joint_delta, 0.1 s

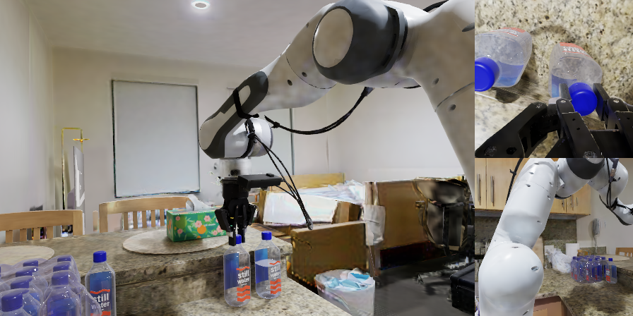R joints -10 20 -6 -95 3 116 -17, 635 -174 174, 0 0 -100, -1 100 0, 29. Camera 25 405 381, 72 -70 2, -69 -72 -3

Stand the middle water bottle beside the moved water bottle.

R501512499512505505498471
